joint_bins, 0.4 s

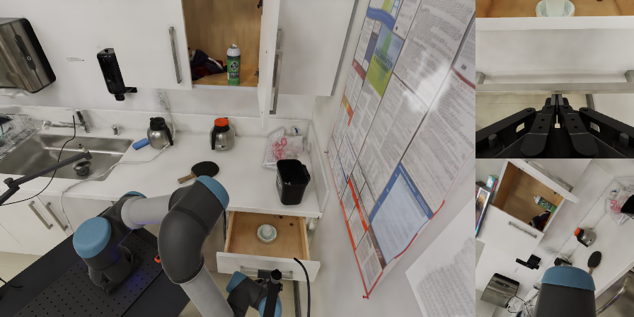R joints -263 -33 104 -144 -51 -116, 354 -487 -107, 59 30 -75, 45 -89 0, 1. Camera -129 -649 1001, 64 42 -64, 54 -84 0

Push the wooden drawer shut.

136 129 129 120 130 138 1
